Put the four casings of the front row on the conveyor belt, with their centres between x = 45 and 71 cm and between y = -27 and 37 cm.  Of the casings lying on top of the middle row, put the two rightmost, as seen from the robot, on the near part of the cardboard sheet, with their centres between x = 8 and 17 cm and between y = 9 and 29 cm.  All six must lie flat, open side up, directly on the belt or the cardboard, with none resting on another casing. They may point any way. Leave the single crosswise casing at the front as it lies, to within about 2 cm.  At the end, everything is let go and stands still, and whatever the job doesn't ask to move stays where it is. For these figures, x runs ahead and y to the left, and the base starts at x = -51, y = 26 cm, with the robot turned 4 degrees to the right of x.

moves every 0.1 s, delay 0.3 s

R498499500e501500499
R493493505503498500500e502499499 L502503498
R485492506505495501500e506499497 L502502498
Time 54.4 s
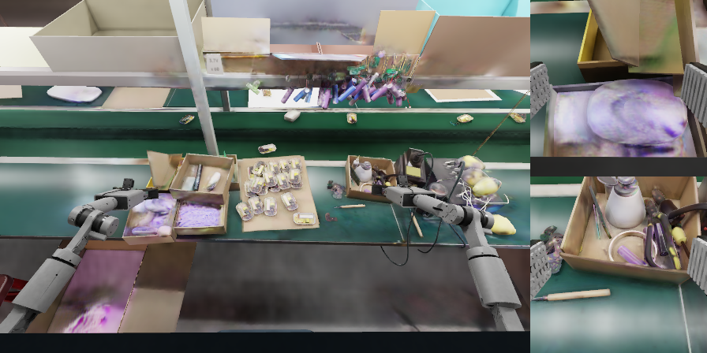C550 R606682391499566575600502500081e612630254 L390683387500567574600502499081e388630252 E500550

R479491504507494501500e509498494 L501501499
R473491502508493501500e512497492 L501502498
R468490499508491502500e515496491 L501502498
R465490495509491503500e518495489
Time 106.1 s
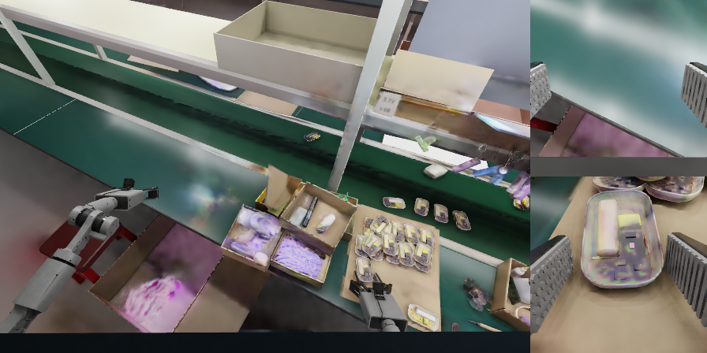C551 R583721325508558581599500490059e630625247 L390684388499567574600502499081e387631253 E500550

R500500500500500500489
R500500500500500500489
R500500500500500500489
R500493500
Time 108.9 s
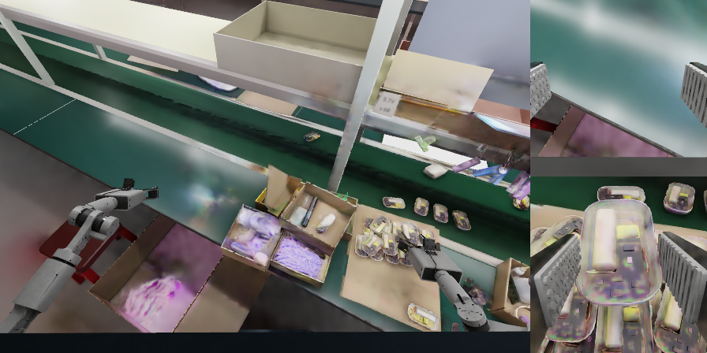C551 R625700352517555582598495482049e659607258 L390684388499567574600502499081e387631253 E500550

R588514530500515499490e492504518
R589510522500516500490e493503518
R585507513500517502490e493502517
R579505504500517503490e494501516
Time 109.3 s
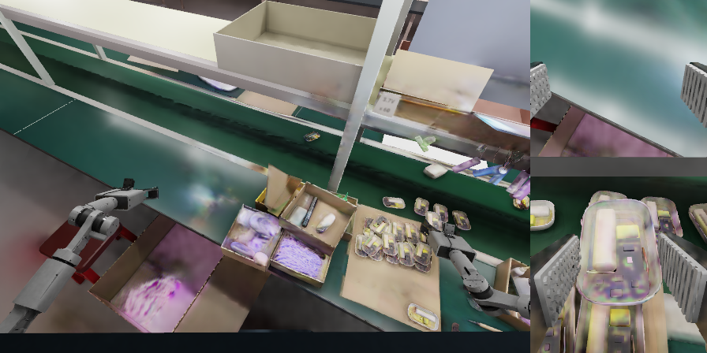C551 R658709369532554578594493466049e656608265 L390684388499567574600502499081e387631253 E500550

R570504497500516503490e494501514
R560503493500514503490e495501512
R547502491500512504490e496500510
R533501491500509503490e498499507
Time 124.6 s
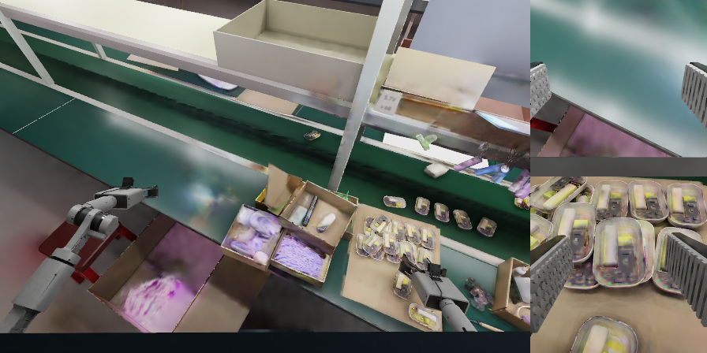C550 R625706334517558580598501479059e663610254 L395685389500567574600501499081e392634254 E500550

hold
hold
hold
R500506501
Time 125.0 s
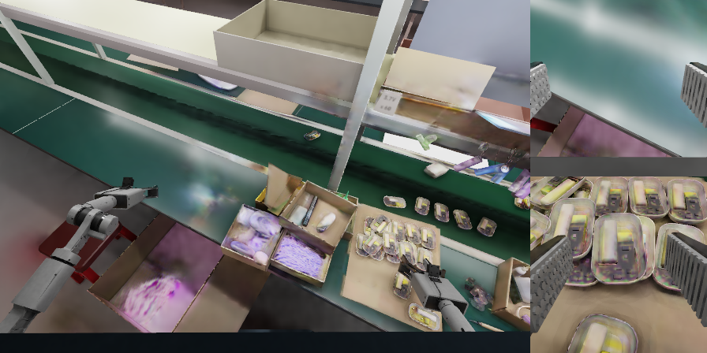C550 R625708333517558580598501479059e663611254 L395685389500567574600501499081e392634254 E500550

R500512502500501499500
R500514502
R499512502499501500500
R500512502
R500513501
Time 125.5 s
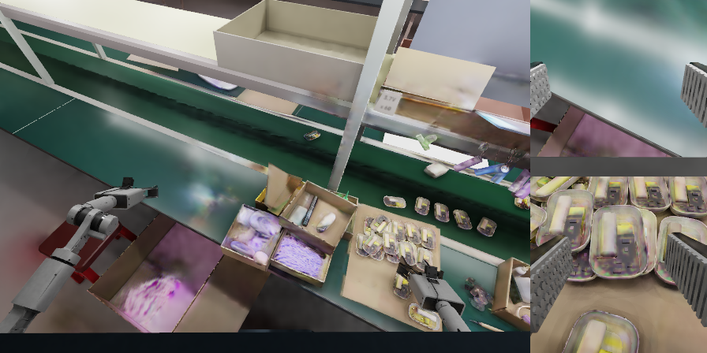C550 R625711333517558580598500479059e661612254 L395685389500567574600501499081e392634254 E500550

R500512501
R500508505
R502505509
R503502512
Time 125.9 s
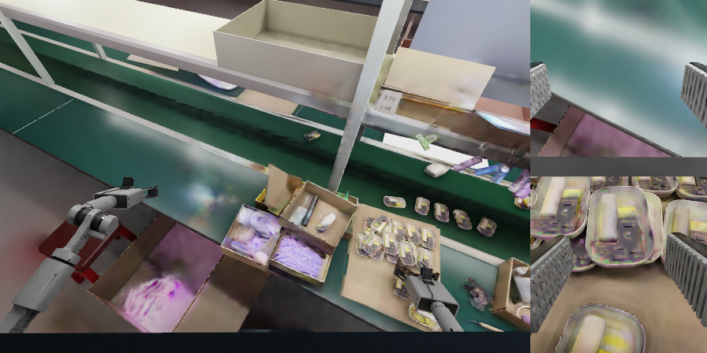C550 R625717334518559579598500478059e658615255 L395685389500567574600501499081e392634254 E500550

R503500513
R502500509
R501500504501500500478
R500500501500500500478
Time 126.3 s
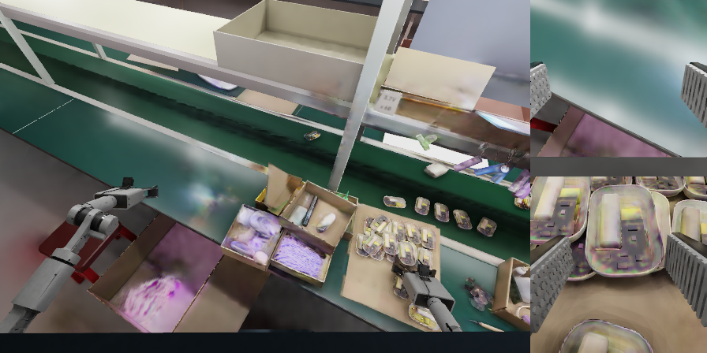C550 R625718338517559579598500478059e657615257 L395685389500567574600501499081e392634254 E500550

R500500500500500500483
R500500500500500500490
R500501499500500500490
R500500500500500500490
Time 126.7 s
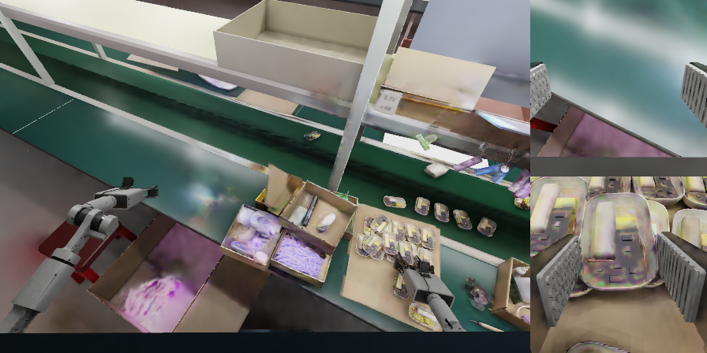C550 R626718340518558579597500478048e657615258 L395685389500567574600501499081e392634254 E500550

R500494500
R500487500
R497485499
R495485497
R483476491
R472466486
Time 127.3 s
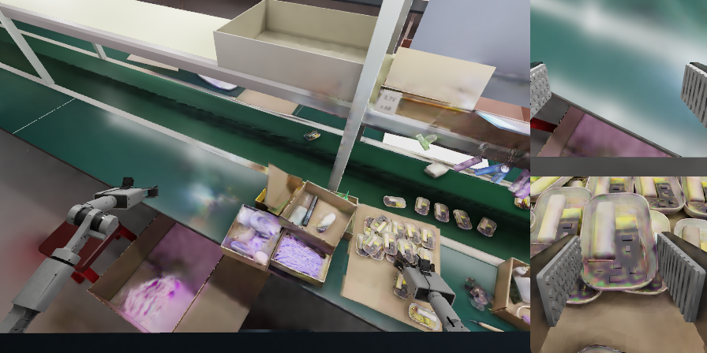C550 R625715340518558579598500478048e658614258 L395685389500567574600501499081e392634254 E500550

R480479490
R494496497
hold
hold
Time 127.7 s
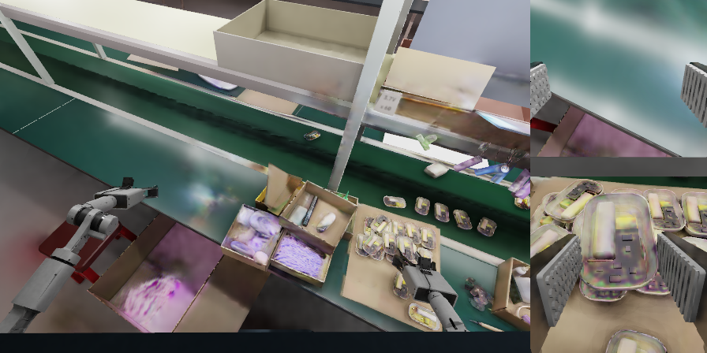C550 R618704337518558580598500478048e660613256 L395685389500567574600501499081e392634254 E500550

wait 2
R495503497501502500490e492507494
R481510490502505501490e473520479
R464517480501508502490e451532462
R456521470500511501490e433535452
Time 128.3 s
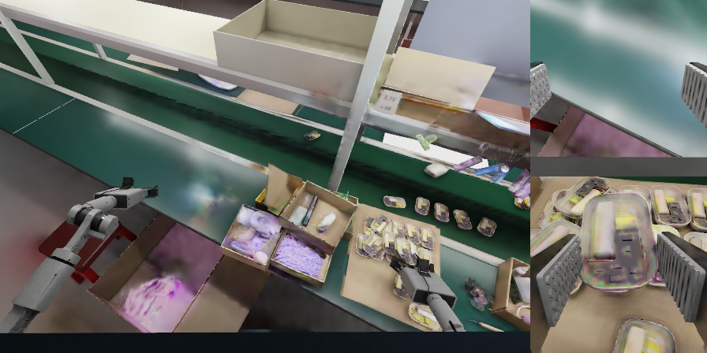C550 R617704336518558579598500478048e658614254 L395685389500567574600501499081e392634254 E500550

R456521465499513500490e424529452
R463518466498512500490e431519460
R475511476498508500490e454509475
R490505489498504500490e481503490
